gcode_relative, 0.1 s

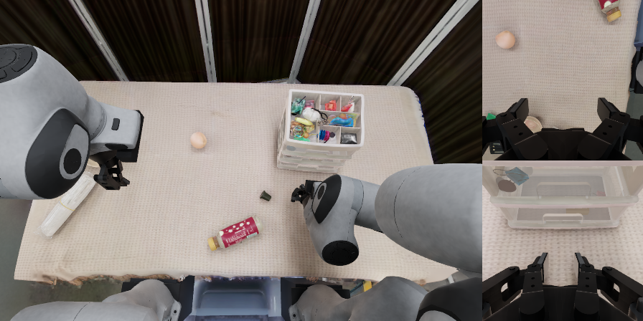R 347 -227 57, 61 -5 -79, -8 -100 0, 33. L 332 246 309, 1 0 -100, -100 -1 -1, 85. Camera 131 -19 860, 36 1 -93, 2 -100 -1

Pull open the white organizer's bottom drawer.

T1 G91 G1 X0.0 Y0.0 Z0.0 A0.0 B0.0 C0.0 S33.6
